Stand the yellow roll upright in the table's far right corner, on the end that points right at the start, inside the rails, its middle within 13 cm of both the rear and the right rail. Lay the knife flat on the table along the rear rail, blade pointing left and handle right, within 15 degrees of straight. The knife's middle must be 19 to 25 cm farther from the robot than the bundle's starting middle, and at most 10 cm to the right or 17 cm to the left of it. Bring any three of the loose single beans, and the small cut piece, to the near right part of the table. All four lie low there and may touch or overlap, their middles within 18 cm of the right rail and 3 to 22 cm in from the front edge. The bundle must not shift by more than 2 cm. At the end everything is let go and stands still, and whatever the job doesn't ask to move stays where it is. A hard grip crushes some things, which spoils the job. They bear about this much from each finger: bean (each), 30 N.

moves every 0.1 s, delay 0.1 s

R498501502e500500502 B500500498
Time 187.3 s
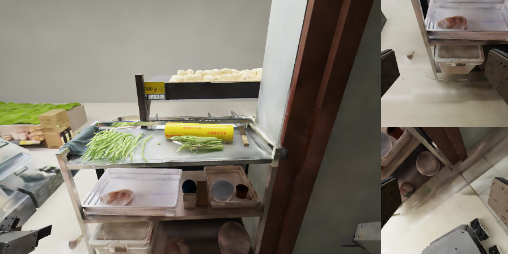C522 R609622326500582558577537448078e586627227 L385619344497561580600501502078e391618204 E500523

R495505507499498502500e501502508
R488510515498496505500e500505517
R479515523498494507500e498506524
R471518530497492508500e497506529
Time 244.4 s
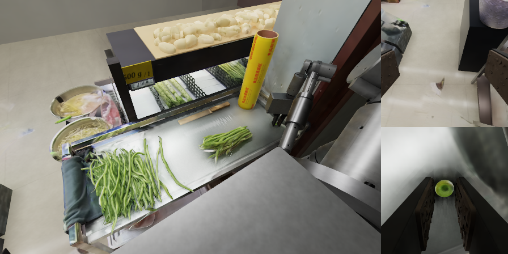C549 R606666397500600500600500492020e576625320 L349672264455561566584502555078e441608146 E468549

hold
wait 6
R498484501e503498507
R493448499500499501500e509494521
R489423495501498501500e513491531
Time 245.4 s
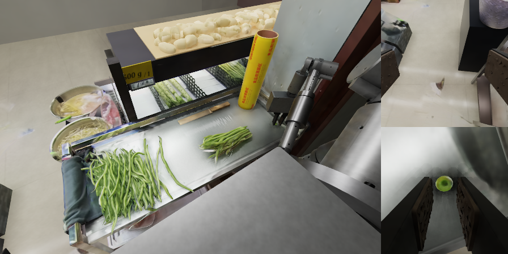C549 R604652396499600499600501492020e577624324 L349672264455561566584502555078e441608146 E468549

R490436494501498501500e511492526
R495472497e506496512
R500494501
hold
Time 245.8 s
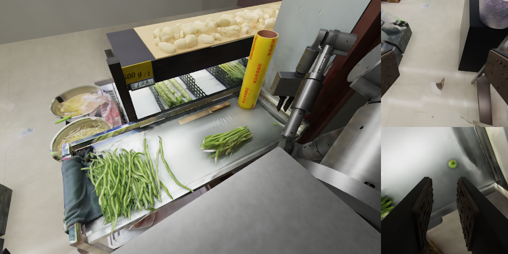C549 R602640395498600500600502493020e580622331 L349672264455561566584502555078e441608146 E468549

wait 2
R495500501e498500499
R483502504500498501500e495500499
R466504508500495502500e490501499
R449505511500494502500e485500498
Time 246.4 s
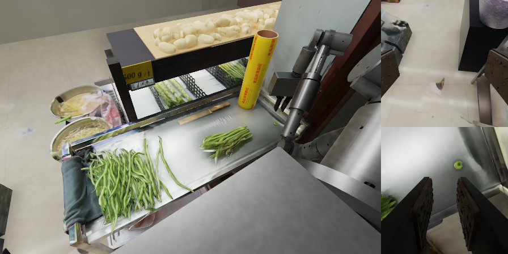C549 R596641397497600500600503497020e578622330 L349672264455561566584502555078e441608146 E468549

R433506511500492502500e481500498
R418507508500490503500e478500497
R407506502499489504500e475499497
R398504494499488503500e473498497
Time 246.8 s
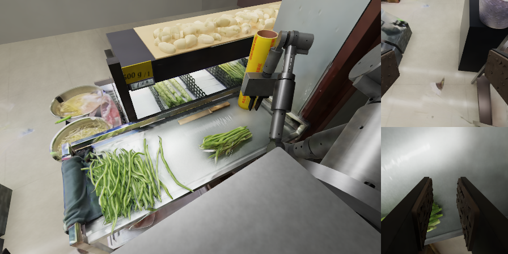C549 R563643400493600499599507509020e569622329 L349672264455561566584502555078e441608146 E468549

R392503485499487503500e472498495
R390502473499487502500e472497494
R392502462500487501500e473497493
R396501452500487501500e474497493
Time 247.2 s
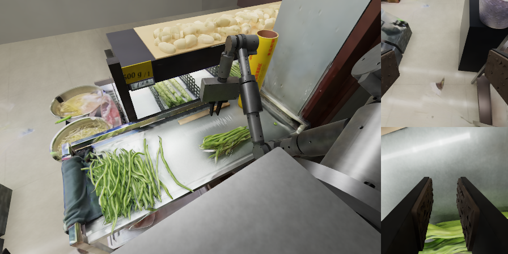C549 R517645390491600497596510526020e558621327 L349672264455561566584502555078e441608146 E468549

R404501444500488500500e474496494
R415502438500488499500e476495494
R427504435501489498500e478495494
R439506435502491497500e480495494
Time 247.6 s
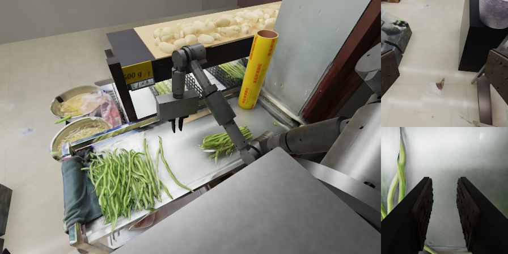C549 R481646365493600496591508541020e548620325 L349672264455561566584502555078e441608146 E468549

R451507439502492497500e482495495
R463507445502493497500e484495496
R472507452502494497500e486496497
R480507462502495497500e489496497
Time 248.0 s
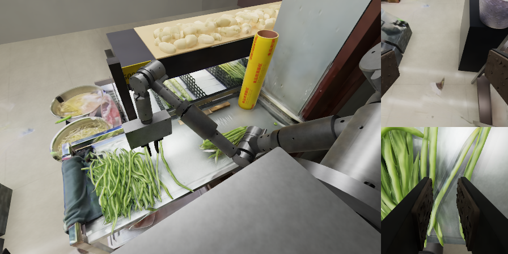C549 R464649341498600498586503550020e542618323 L349672264455561566584502555078e441608146 E468549

R487505473502497498500e492497498
R493503484e496498499
R498501494e498499500
hold
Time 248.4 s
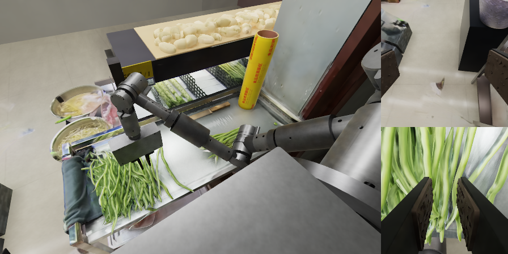C549 R461651333500600499585501553020e540617322 L349672264455561566584502555078e441608146 E468549

hold
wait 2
R499510501e502502499
R499530501e509506495
R500534501500499499500e510507494
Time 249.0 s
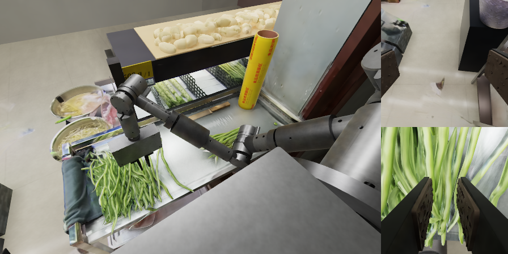C549 R460656333499600499585501552020e540618321 L349672264455561566584502555078e441608146 E468549

R501518500e505503497
R500504500
hold
hold
